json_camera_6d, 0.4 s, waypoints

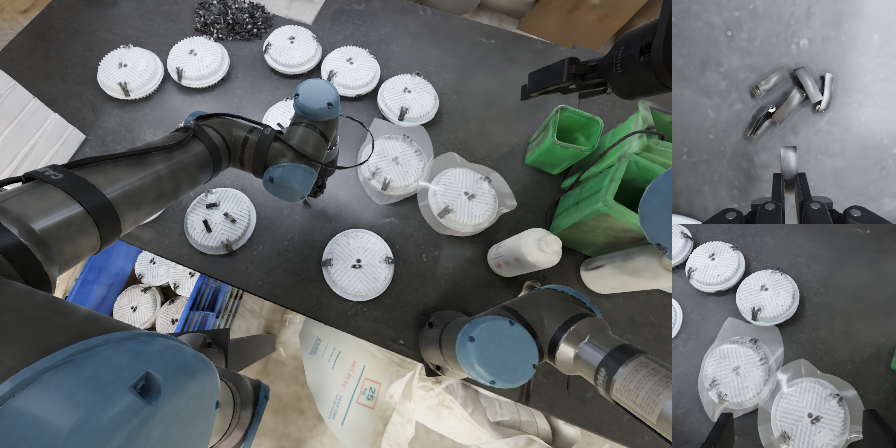R 323 -196 435, -7 -17 98, 100 -5 7, 88. L -39 -95 754, -4 32 95, 34 -89 32, 11. Camera 760, 4 -32 -95
{"right": {"position": [0.323, -0.196, 0.435], "rotation": [-0.035, -0.984, -0.177, 0.997, -0.048, 0.067], "gripper": 0.088}, "left": {"position": [-0.039, -0.095, 0.754], "rotation": [-0.940, -0.334, 0.073, 0.340, -0.886, 0.316], "gripper": 0.011}}

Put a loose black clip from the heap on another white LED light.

{"right": {"position": [0.323, -0.196, 0.435], "rotation": [-0.035, -0.984, -0.177, 0.997, -0.048, 0.067], "gripper": 0.088}, "left": {"position": [-0.024, -0.084, 0.738], "rotation": [-0.919, -0.384, 0.090, 0.392, -0.866, 0.309], "gripper": 0.000}}
